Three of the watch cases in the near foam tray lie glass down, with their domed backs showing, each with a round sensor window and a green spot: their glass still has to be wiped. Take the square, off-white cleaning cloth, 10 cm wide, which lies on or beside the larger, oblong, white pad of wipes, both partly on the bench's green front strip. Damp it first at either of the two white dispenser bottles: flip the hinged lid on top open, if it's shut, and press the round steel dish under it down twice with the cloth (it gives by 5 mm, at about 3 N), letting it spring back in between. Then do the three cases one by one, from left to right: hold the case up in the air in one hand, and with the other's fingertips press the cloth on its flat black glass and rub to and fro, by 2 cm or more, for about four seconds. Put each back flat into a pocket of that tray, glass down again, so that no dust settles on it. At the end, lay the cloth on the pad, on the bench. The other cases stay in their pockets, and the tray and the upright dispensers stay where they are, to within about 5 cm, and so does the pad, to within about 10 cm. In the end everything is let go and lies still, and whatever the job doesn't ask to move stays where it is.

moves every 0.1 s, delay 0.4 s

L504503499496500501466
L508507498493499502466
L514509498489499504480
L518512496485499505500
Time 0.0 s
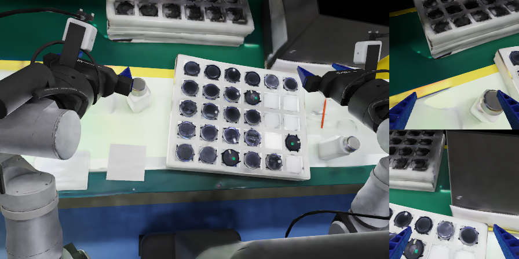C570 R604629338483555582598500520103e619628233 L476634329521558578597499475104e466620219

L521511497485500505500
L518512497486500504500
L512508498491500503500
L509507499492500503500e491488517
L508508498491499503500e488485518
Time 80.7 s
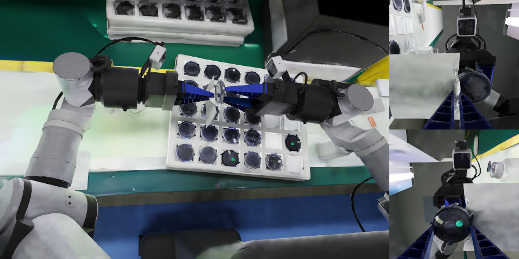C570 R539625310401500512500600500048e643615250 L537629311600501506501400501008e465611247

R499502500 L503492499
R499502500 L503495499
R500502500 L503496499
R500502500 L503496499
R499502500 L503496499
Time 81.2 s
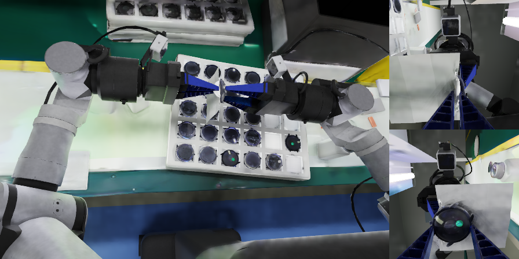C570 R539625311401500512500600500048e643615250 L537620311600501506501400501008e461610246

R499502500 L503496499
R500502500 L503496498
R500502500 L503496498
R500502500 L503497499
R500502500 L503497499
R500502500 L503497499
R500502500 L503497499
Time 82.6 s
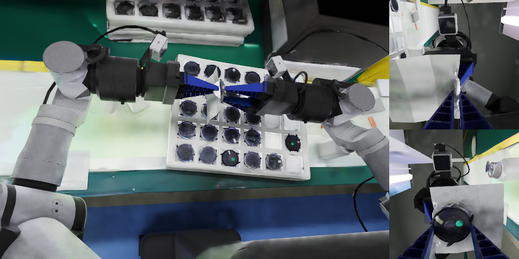C570 R539625311401503513503600498048e645614251 L536620310600500505500400500008e461609246

R514513508494507486490 L484503500
R517512508495507484490 L489502501
R516512507494506484490 L497500501
R516512508494507484490
R516511508495507484490
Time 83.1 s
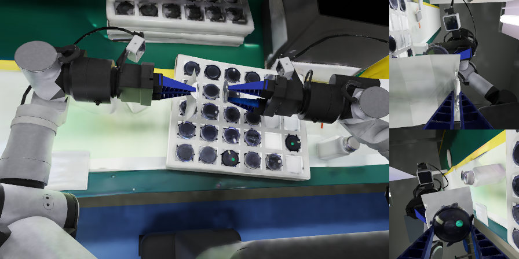C570 R545631314406526522523596487048e655604253 L524622309600500505500400500008e459607247

R516511507495506484490e502477515
R516511509495506484490e498486514
R516511510494507484490
R517510510494507484490 Le495496500
R516510509494507485490 Le495495500
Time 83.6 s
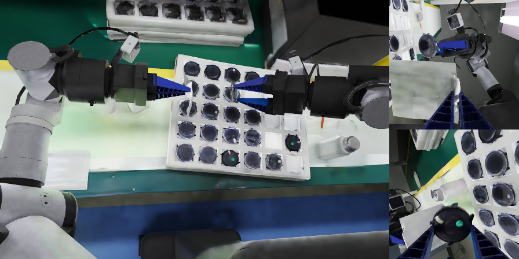C570 R553638318422555529548583471047e662587262 L522622309600500505500400500008e458607247

R516510510494507485490 L500502499
R517511511494508485490
R516510511495508484490
R516511510494507484490
R516510511494507485490
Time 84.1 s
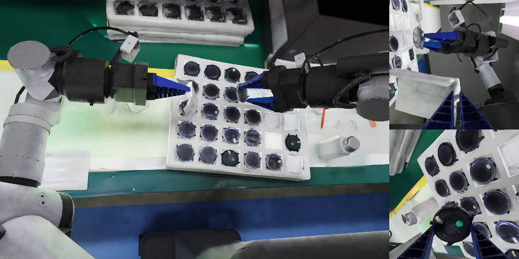C570 R561645321445579529565562455047e657582270 L522622309600500505500400500008e457606247

R518511511494508485490
R517511510494508485490e473501517
R517510511494509484490e470502516
R517510511493509484490
R517512511494508485490
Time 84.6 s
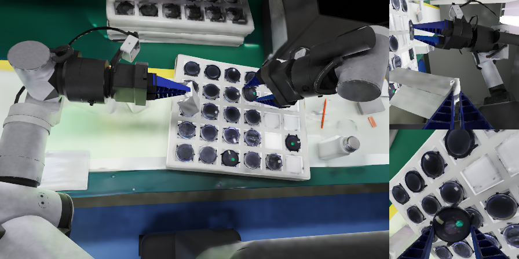C570 R570652325477595523572533439047e645579281 L522622309600500505500400500008e457605247

R518514510494508485490
R513518508496506490490
R507519506499503495490 Le496496500
R506516503499502498490 Le495495500
R503513501
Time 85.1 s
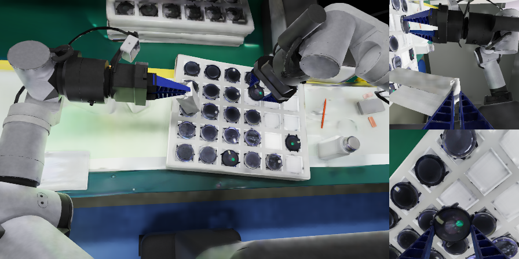C570 R577659329508599513568504427047e630580287 L522622309600500505500400500008e457605247

R503511502
R502510502
R503509502
R503505502
R503504502
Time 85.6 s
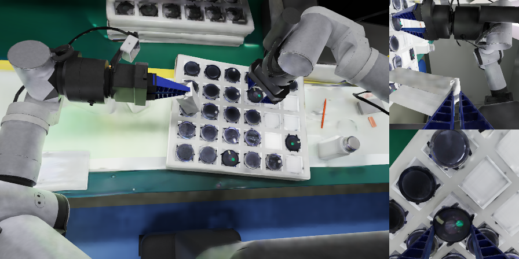C570 R578667330512599511567500426047e624582288 L522622309600500505500400500008e456604247

R502505502
R502504501
R503504501
R503505501
R502506501
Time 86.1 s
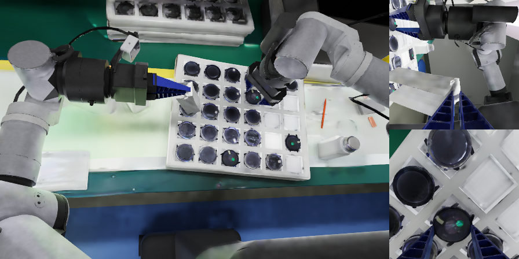C570 R579669330513599511567500425047e623584288 L522622309600500505500400500008e456604247

R502505501
R502503501
R503502501
R503502501
R503501501
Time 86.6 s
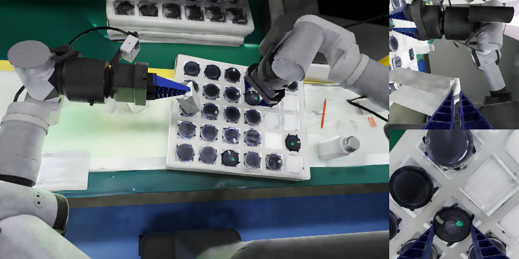C570 R579671330513599511567500425047e623585288 L522622309600500505500400500008e456604247

R503501501
R503501501
R503501501
R502501501
R502501501
R503501501
R503501501
R502501501
R502501501
R503501501500501500514
R503501501500501500505
R502501501
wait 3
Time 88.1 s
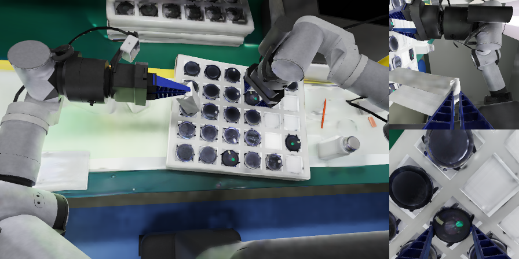C570 R579672330512599511566500425054e623585287 L522622309600500505500400500008e456604247

hold
R500497501
R500494502
R500491502
R500488502
R499488502
R499489502
R508491492
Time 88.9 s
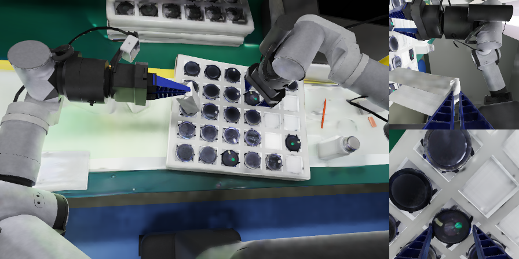C570 R579671330513599510566499425052e623584288 L522622309600500505500400500008e456604247

R516494483499500502500
R521496475498499503500
R522496473498500503500
R521496472498500503500
R512497484
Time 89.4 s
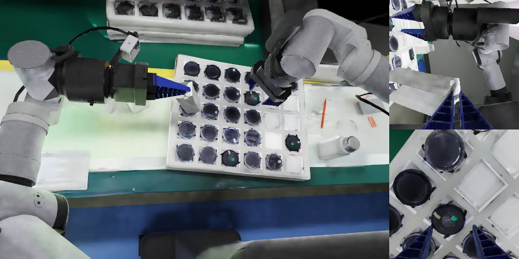C570 R581666328512599510566500425052e627582287 L522622309600500505500400500008e456604247

R512497484499500502500e519503487
R518495477498500503500e527501481
R524496473498500503500
R513497484
R513497484499500502500
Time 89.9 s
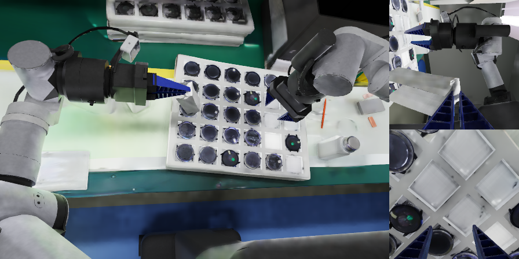C570 R592665317508599507567500425052e643581281 L522622309600500505500400500008e456604247

R515496481498500503500
R517497481
R511497486499500502500
R509498489
R508498492
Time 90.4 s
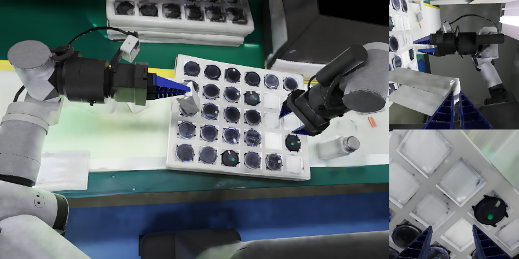C570 R602663305504600503566500425052e655579273 L522622309600500505500400500008e456604247

R506498492499500501500
R505498494
R505499496
R503499496
R503499496500500501500
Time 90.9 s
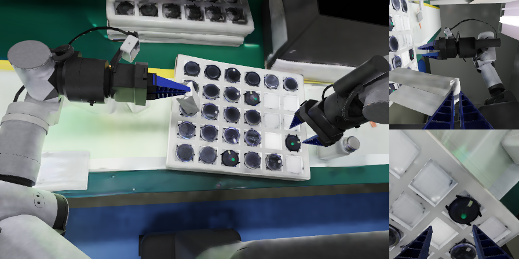C570 R607662299502600501567499425052e662577268 L522622309600500505500400500008e456604247

R504499496
R504499496
R502499498
hold
hold
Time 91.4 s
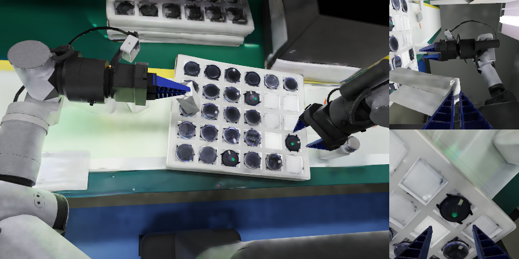C570 R610661297501600500566499425052e664575266 L522622309600500505500400500008e456604247

hold
R499507501
R499515501
R499511499
R500509499
R500511501
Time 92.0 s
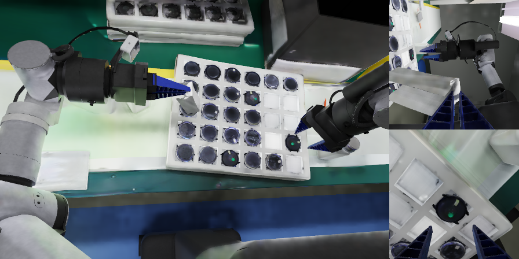C570 R610662296501600500566500425052e665575265 L522622309600500505500400500008e456604247

R500509500
R500507500
R500508500
R500506499
R500505500
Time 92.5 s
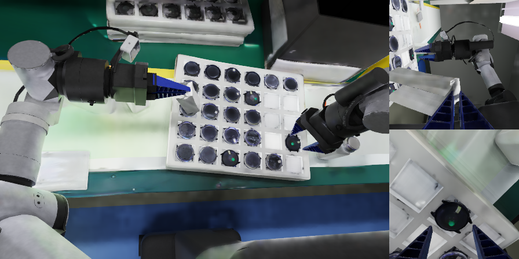C570 R610667296500600500566500425052e664578265 L522622309600500505500400500008e456604247

R500506501
R500504500
R500504500
R500505500
R500505500
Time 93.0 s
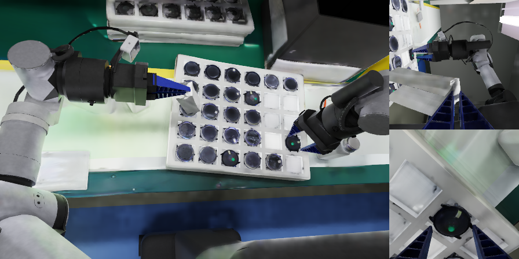C570 R610670296500600500566500425052e664579264 L522622309600500505500400500008e456604247

R500505500
R500503500500500501478
R500501500500500501478
R500501500500500500483
R500501500500500500483
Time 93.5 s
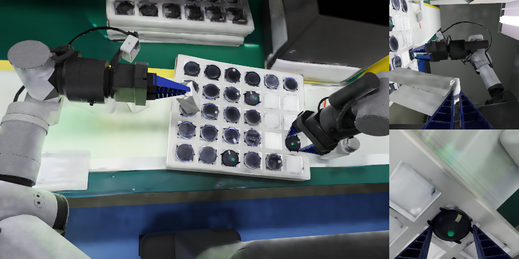C570 R610672296500600500566500425052e663580264 L522622309600500505500400500008e456604247

R500500500500500500483
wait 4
R500498501
R500495502
R500492502
R500489503
R497483503501499502490
R494477503502498503490
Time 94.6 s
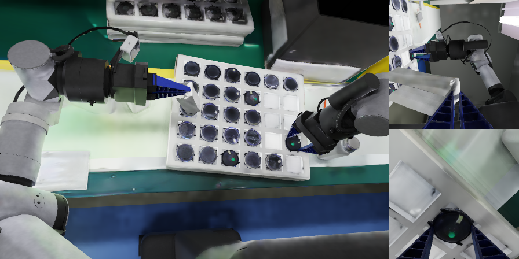C570 R610672296500600500566500425048e664580264 L522622309600500505500400500008e456604247

R484480506505496509490
R476485507507493514490
R475488506507493515490
R474487506507493515490
R475487506507493515490
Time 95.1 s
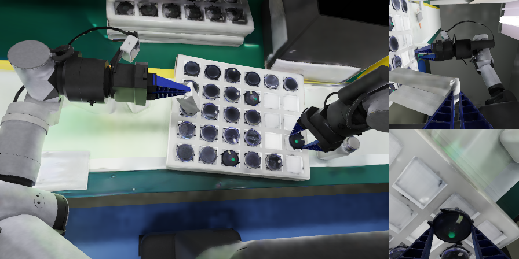C570 R606664298492600503569507428048e666576263 L522622309600500505500400500008e456604247

R475488506507493515490
R475488507507493515490e504507488
R475488507507494515490e503510488
R474487507507494516490
R475488506507493516490
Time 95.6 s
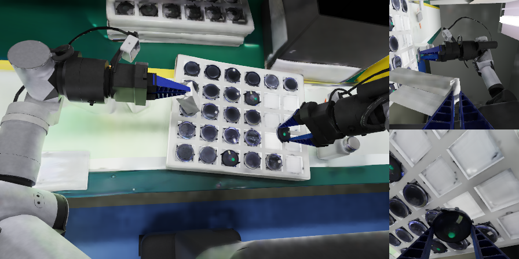C570 R592658300463592511572536441048e670575257 L522622309600500505500400500008e456604247

R475488508507494515490
R475488508506494515490
R474487507507494515490
R475488508507494515490
R475487507507493516490
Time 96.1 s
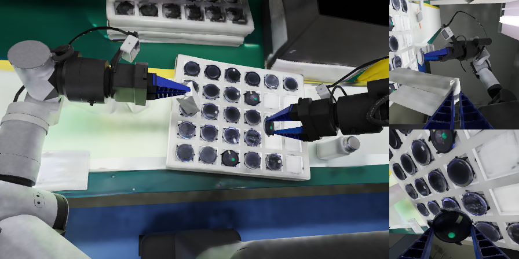C570 R578651303437576515565562456048e670581253 L522622309600500505500400500008e456604247

R476488508506494516490
R476488508506494515490
R476487508507494515490
R475485508507494515490
R475483507506494515490
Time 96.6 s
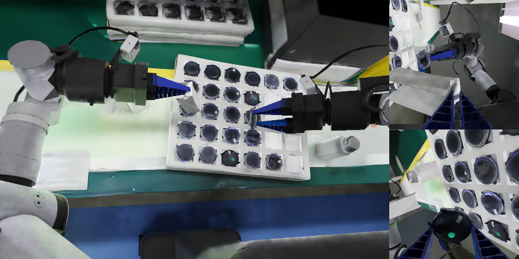C570 R565645305417555512550582472048e666591251 L522622309600500505500400500008e456604247

R475479508506493516490e470524509
R476476509507493516490e468521512
R476474509507494516490
R476474509507494515490
R481480507505495512490
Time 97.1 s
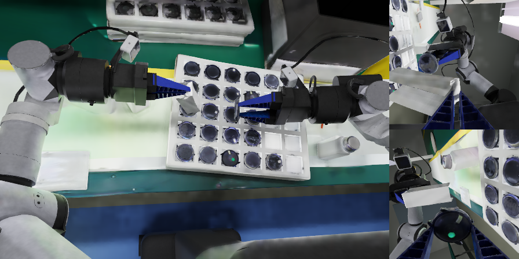C570 R550637307403525504525596488048e652606254 L522622309600500505500400500008e456604247

R486484506504496509490
R493492504502498504490
R498496502
R501498501
R501498501
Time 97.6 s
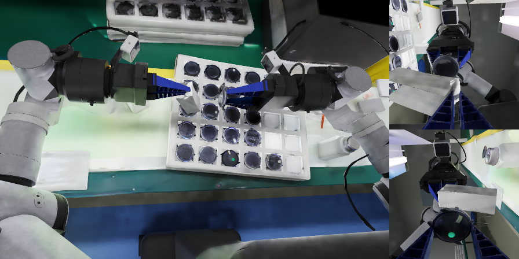C570 R540627309400503496503600499048e639612259 L522622309600500505500400500008e456604247

R501498501
R501498501
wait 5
L513499500
L526498499
L533499497
L532500498
